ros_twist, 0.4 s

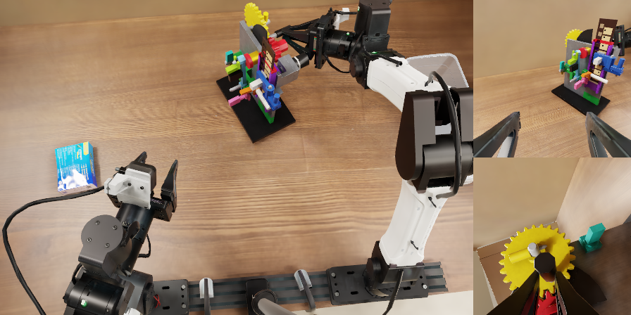R 521 -105 192, 48 85 -23, -35 -6 -94, 15. L 217 170 243, 93 -34 -14, -34 -94 0, 57. Camera -41 47 891, 37 -2 -93, -8 -100 -1

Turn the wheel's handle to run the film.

right_twist: {linear: {x: -0.006, y: -0.034, z: -0.076}, angular: {x: -0.03, y: 0.13, z: -0.05}}
right_gripper: {position: 0.011}
left_twist: {linear: {x: 0.000, y: 0.000, z: 0.000}, angular: {x: 0.00, y: 0.00, z: 0.00}}
left_gripper: {position: 0.057}
